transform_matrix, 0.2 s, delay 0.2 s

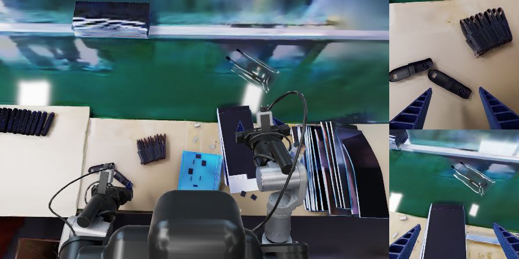R 438 -225 220, 80 11 -58, 16 -99 3, 103. L 254 243 82, 64 -11 -76, -12 -99 4, 71. Camera 76 -20 1268, 30 0 -95, 1 -100 0
right matrix: 0.572 0.160 0.804 0.438 0.121 -0.987 0.110 -0.225 0.811 0.034 -0.584 0.220; gripper: 0.103
left matrix: 0.755 -0.124 0.644 0.254 -0.065 -0.991 -0.114 0.243 0.652 0.044 -0.757 0.082; gripper: 0.071

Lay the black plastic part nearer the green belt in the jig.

left matrix: 0.928 0.234 0.290 0.291 0.231 -0.972 0.044 0.303 0.292 0.026 -0.956 0.069; gripper: 0.044
